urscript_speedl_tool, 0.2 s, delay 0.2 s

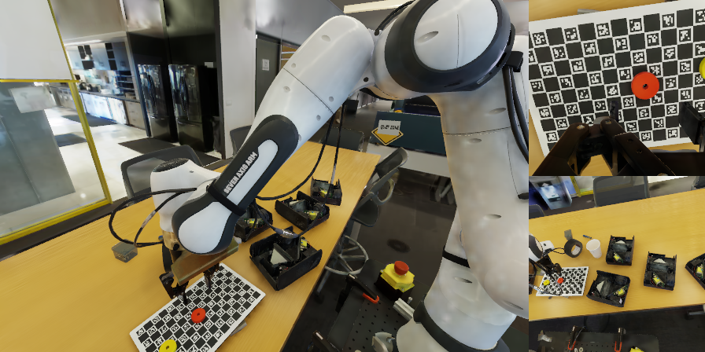R -153 504 369, 7 100 -5, -74 2 -67, 57. Camera 603, 2 42 91, 100 -4 0

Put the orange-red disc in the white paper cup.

speedl(in_tool([0.003, 0.006, 0.028, 0.00, 0.00, 0.00]), a=5)
rq_move(84)
